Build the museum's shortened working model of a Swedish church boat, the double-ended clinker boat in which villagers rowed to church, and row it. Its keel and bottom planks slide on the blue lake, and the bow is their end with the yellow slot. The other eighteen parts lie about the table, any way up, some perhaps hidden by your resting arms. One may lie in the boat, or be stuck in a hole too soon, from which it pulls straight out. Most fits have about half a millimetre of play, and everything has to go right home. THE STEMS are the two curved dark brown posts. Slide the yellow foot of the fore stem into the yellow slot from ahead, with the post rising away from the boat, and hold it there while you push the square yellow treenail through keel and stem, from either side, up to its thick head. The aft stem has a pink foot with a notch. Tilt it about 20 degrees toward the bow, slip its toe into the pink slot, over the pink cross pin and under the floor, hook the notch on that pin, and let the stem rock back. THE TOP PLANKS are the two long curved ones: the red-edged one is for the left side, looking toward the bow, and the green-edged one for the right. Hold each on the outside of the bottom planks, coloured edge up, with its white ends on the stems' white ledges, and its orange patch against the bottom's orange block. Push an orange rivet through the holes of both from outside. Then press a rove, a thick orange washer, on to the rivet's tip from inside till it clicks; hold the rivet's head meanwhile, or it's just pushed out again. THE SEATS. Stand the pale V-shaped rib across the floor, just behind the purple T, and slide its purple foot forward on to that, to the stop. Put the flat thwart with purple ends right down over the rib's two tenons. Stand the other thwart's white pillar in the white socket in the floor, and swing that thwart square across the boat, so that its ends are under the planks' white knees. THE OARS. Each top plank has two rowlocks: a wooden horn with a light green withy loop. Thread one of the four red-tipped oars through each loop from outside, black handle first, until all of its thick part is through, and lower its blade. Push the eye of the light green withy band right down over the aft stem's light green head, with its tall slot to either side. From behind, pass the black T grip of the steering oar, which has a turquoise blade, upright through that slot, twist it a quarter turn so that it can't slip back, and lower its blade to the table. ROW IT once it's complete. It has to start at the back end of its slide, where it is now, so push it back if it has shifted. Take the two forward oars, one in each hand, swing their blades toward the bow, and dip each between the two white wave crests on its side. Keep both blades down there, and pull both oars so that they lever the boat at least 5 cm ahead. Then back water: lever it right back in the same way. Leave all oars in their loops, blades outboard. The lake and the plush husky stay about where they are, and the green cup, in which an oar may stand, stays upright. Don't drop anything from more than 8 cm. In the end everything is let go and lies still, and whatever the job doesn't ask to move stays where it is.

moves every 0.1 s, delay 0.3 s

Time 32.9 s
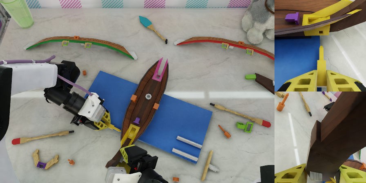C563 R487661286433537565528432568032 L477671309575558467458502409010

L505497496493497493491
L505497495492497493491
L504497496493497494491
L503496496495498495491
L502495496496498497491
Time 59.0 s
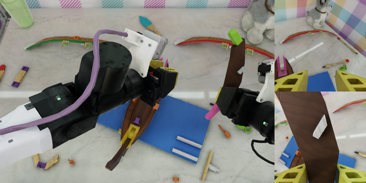C563 R546618309463553576588546511030 L518610320571540558569472434033

R456503513508487519490 L500485505506495493500
R467497510508491516490 L500485505506495494500
R477489506509493513490 L500485505506495494500
R483493503507495510490 L500484504505496494500
R489492500506497508490 L499486504504498495500
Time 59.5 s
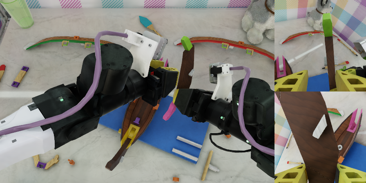C563 R525629314438544565572564526030 L518611320571539558570471435033

R492489499506498507490 L499489502503499497500
R494486498506498507490 L499493500
R496487499506498507490 L498496500
R497488498505498506490 L499497499
R497488498505499506490 L499498498
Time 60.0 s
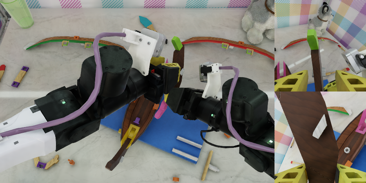C563 R520631317433540563568567530030 L518608322570533563571470436033

R498489499505499506490 L499498499
R498487500505499505490 L499498499
R498486500505499504490 L499499499
R499487500504500503490
R500493500
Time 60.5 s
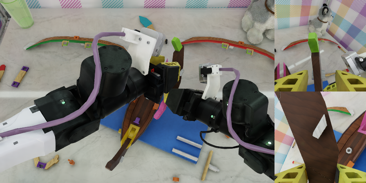C563 R519631316431537562566569531030 L518607322570532563571470436033

R500498500
hold
R500503500
R500503500
R501503500
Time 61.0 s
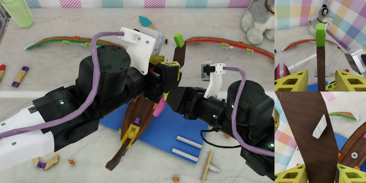C563 R519627316430532564563570535030 L518607322570532564571470436033

R501503501
R501503501
R501503501
R501503501
R501503500
R500503500
R500503500
R500503500
R500503500
R500503500
R500502500 L505500507500498499500
R500502500 L510500512500497499500
R500502500 L512500514500497498500
L515500517501496498500
L515496517501496497500
L514491517502496496500
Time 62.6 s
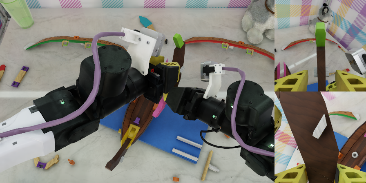C563 R519627316429532563563570535030 L518607322570533563571470436033

L514489515503497495500
L513490515502497495500
L513492515502497496500
L514492515502498496500
L511492514502498496500
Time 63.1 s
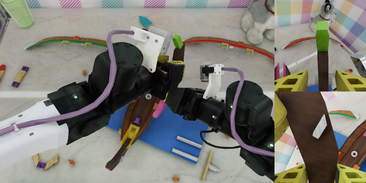C563 R519628316429533563563570534030 L521611325568536564573471438033

L509491512502498496500
L508490510502498496500
L509489509502498495500
L508490509502498496500
L508491509502498496500
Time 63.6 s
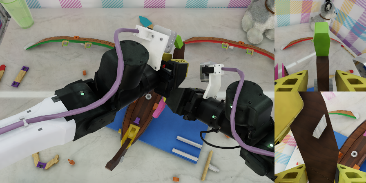C563 R519628316430533563563570534030 L523612327568536564573472438033

L506492508502498496500
L503494505501498497500
L501496503
L500498502
hold
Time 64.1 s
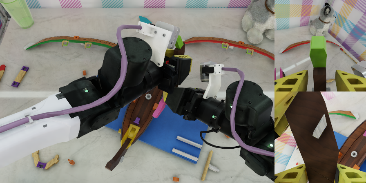C563 R519628316430533563563570534030 L525610328569533565573471438033

hold
L500502499
L500502499
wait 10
L499504500
L499507501
L499507500
L500507500
L500507499
L500507499
L500507499
L500507499
L500507499
L500506499
L501503499
